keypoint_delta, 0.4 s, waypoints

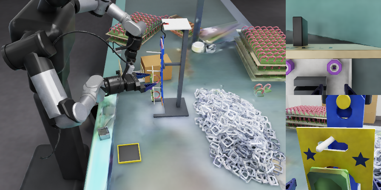R 37 751 1054, 92 2 39, 39 0 -92, 84. L -113 897 1380, -34 94 -7, -21 -1 98, 26. Camera 962, -1 63 78, 100 1 0

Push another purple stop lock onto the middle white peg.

R500500500502500496498500504 L499506500500500495498500504
